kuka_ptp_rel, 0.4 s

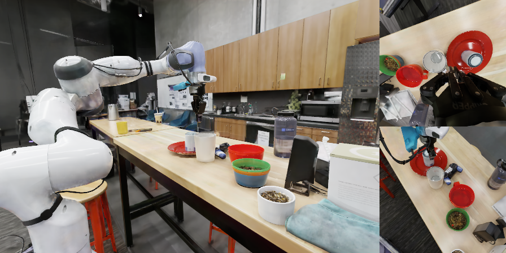R joints -119 -55 75 -93 55 82 -1, 588 -73 184, 1 -2 -100, 63 77 -1, 12. Camera -183 -482 289, 85 51 -16, 51 -86 -4

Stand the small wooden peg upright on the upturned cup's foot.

PTP_REL {A1 -2.79, A2 0.40, A3 8.50, A4 8.03, A5 0.73, A6 1.92, A7 -12.42}
GRIP(0.0)
